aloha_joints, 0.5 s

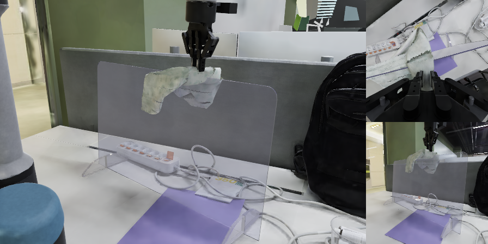R joints -206 -90 85 -85 -87 6, 503 -77 433, 2 5 -100, -52 -85 -5, 14. Camera -283 -409 555, 86 41 -31, 43 -90 0
[-3.589, -1.576, 1.487, -1.477, -1.515, 0.097, 0.17]

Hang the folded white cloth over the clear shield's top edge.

[-3.590, -1.578, 1.491, -1.480, -1.515, 0.097, 0.00]
